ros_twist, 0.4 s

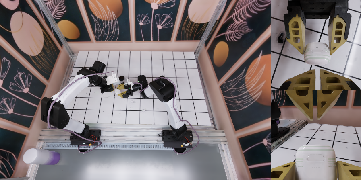R 282 88 102, -28 96 0, 96 27 -2, 45. L 273 123 161, 12 -47 -88, -96 -28 1, 0. Camera -186 -53 947, 49 2 -87, 1 -100 -2

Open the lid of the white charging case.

right_twist: {linear: {x: 0.000, y: 0.000, z: 0.000}, angular: {x: 0.00, y: 0.00, z: 0.00}}
right_gripper: {position: 0.031}
left_twist: {linear: {x: 0.012, y: -0.029, z: 0.008}, angular: {x: 0.01, y: -0.02, z: 0.00}}
left_gripper: {position: 0.000}
